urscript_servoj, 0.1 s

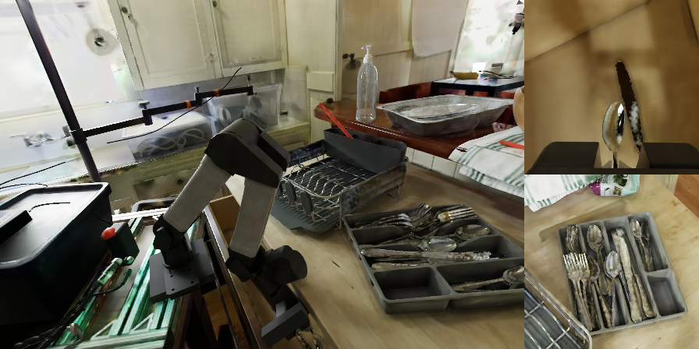R joints -39 134 24 55 9 63, 244 -184 -155, 35 -49 -80, -88 13 -46, 6. Camera 51 -532 444, 30 85 -43, 92 -38 -11
servoj([-0.6852, 2.3363, 0.4193, 0.9684, 0.1565, 1.0971])
rq_move(233)

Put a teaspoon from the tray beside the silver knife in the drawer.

servoj([-0.6830, 2.3406, 0.4114, 0.9688, 0.1554, 1.1018])
rq_move(255)
